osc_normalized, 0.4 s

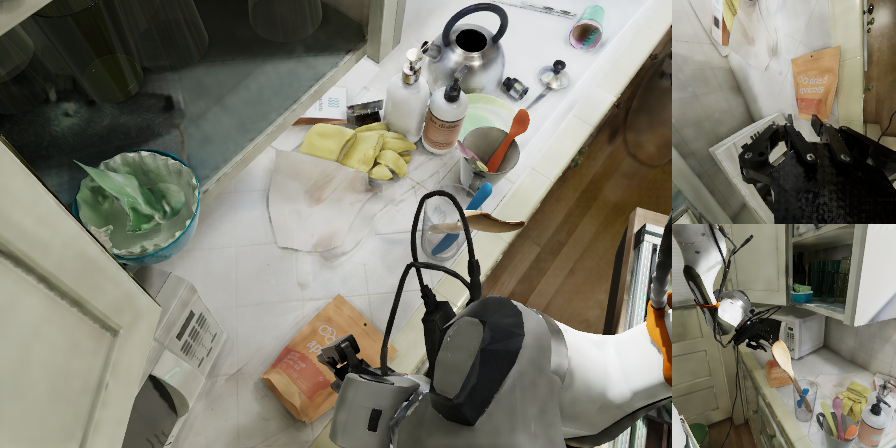R 491 217 163, 57 -25 -78, -61 50 -61, 40. Camera 432 353 870, 17 -42 -89, -93 -36 0

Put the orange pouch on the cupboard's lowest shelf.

[-0.056, 0.186, -0.180, -0.124, -0.093, 0.079, 0.11]
